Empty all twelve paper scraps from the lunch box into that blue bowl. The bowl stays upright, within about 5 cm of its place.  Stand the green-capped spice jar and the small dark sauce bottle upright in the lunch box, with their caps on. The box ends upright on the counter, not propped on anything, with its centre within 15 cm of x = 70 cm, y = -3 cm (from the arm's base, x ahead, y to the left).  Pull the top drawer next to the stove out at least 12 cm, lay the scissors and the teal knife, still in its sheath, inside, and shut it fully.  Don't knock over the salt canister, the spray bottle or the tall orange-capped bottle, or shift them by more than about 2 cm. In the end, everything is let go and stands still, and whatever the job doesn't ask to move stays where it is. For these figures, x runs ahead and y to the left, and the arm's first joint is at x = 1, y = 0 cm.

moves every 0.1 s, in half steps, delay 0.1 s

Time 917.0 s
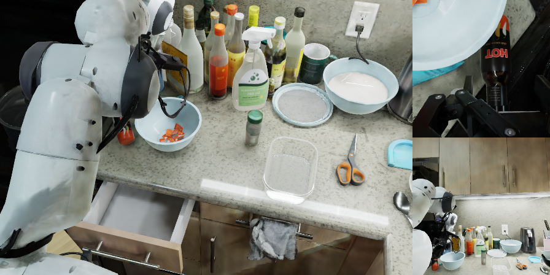C547 R441705468465586462426450455076e453610381

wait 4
R491518495
R483538488
R478550484
R475556481
R475554481
R475548481
R482532485
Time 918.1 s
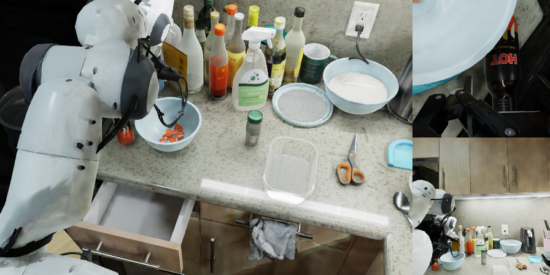C547 R438714466466585460426450455076e452611381

R487518489506500502500
R489506494506500502500
R491500495506500502500
R491498495506500502460
R491498495506500502460
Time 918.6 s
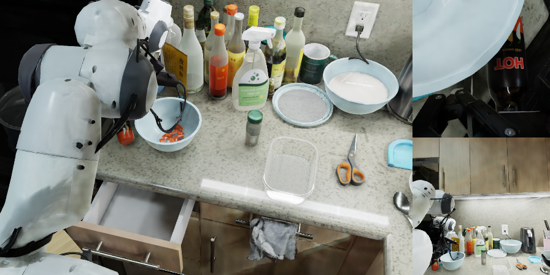C547 R437717465466585461426450455074e452611381

R492498491506500502460
R494496487503500503460
R496496488501500503460
R499498491499500502460
R499498496499500504460
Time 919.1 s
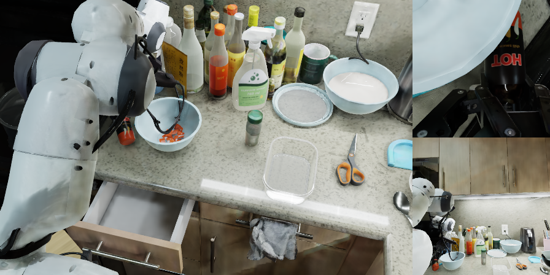C547 R436717464466587463426451454042e452609380

R500498500499500504460
R498470495
R496446486
R500406462
R504374438498500506490
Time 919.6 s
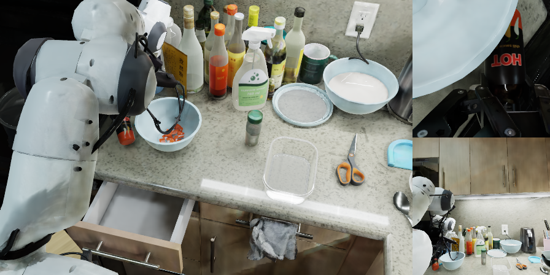C547 R436714464465586463426451454042e452606378

R516354410499500508490
R529348391499500510490
R557366390504502512490
R577386398511504517490
R609414417521508518490
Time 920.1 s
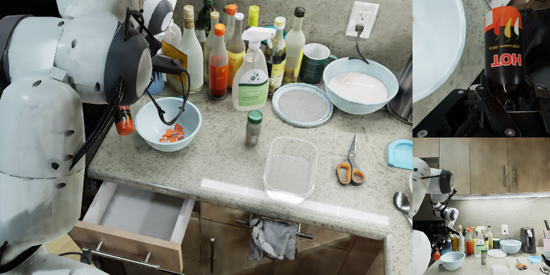C547 R443689449460585466429448453042e455587363

R635436432529510520490
R655454449536514519490
R663464463541516516490
R665474474545520511490
R663478482549524506490
